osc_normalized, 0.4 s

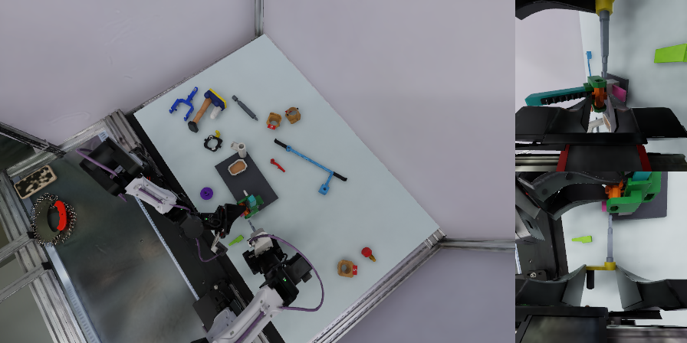R 196 -201 75, 1 72 -70, 99 -8 -7, 60. L 220 -61 75, 77 -54 -33, -37 3 -93, 31. Camera 217 -169 955, 15 21 -97, 81 -59 0

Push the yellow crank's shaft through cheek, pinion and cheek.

[0.005, 0.044, 0.001, 0.009, -0.006, 0.008, -0.12, 0.000, 0.000, 0.000, 0.000, 0.000, 0.000, 0.56]
